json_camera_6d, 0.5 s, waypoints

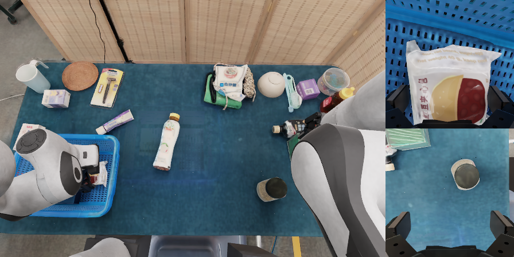R 262 64 518, 1 36 93, -11 93 -36, 85. L -367 167 803, 2 42 91, 20 89 -42, 85. Camera 830, 0 -37 -93
{"right": {"position": [0.262, 0.064, 0.518], "rotation": [0.993, 0.102, -0.054, -0.114, 0.927, -0.358], "gripper": 0.085}, "left": {"position": [-0.367, 0.167, 0.803], "rotation": [0.980, -0.187, 0.071, 0.199, 0.886, -0.418], "gripper": 0.085}}

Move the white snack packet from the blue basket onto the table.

{"right": {"position": [0.262, 0.064, 0.518], "rotation": [0.993, 0.102, -0.054, -0.114, 0.927, -0.358], "gripper": 0.085}, "left": {"position": [-0.365, 0.165, 0.797], "rotation": [0.981, -0.182, 0.073, 0.196, 0.887, -0.417], "gripper": 0.075}}
